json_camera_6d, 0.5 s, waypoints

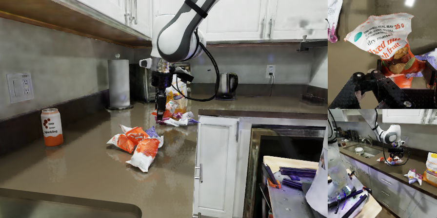R -20 22 772, -8 93 36, 12 37 -92, 66. Camera 282, 0 -98 -22
{"arm": {"position": [-0.020, 0.022, 0.772], "rotation": [0.990, 0.036, 0.139, 0.116, 0.367, -0.923], "gripper": 0.066}}

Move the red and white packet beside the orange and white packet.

{"arm": {"position": [0.012, 0.052, 0.651], "rotation": [0.753, -0.042, 0.657, 0.630, 0.334, -0.701], "gripper": 0.026}}
